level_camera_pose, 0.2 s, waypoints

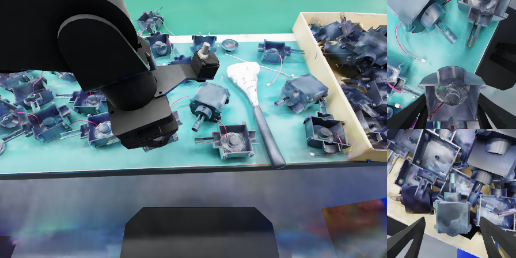R 463 219 162, -12 96 25, 91 0 42, 75. L -61 240 145, 10 99 5, 36 1 -93, 58. Base. Camera 316, 0 86 51, 100 0 0
R616555290488596525591500542075 L485560286510599505536501407058 B500500500

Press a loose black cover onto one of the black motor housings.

R616558290488596524590501543076 L485564285509600504536500407017
